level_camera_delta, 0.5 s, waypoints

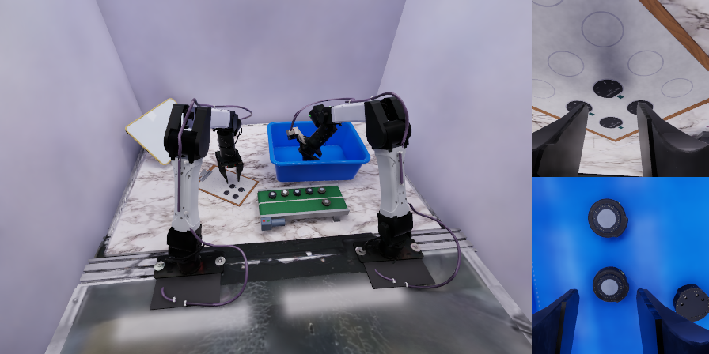R 165 667 802, -57 82 -2, 0 2 100, 46. L -128 672 716, 0 100 1, 95 0 30, 40. Camera 710, 0 68 73, 100 0 0

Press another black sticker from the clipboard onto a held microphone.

R497514503501500500501 L498525494498494501501
